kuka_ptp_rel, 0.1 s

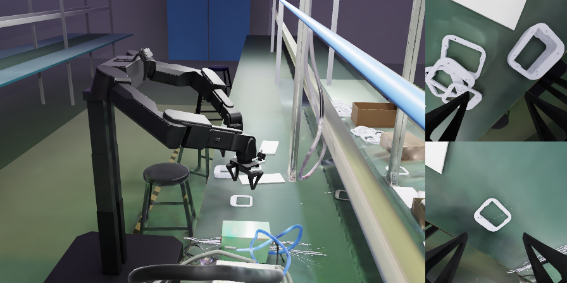R joints -70 36 89 -67 -75 13 73, 525 -243 85, 0 0 -100, 71 -70 0, 99. L joints 70 -30 -98 83 77 0 -66, 460 111 65, 1 -9 -100, -83 -56 4, 99. Camera 560 -1766 809, -10 93 -34, 99 10 0

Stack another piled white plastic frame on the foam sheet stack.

R: GRIP(100.0)
L: PTP_REL {A1 0.62, A2 -0.58, A3 -0.69, A4 -1.70, A5 -1.30, A6 -5.96, A7 1.47}
L: GRIP(100.0)
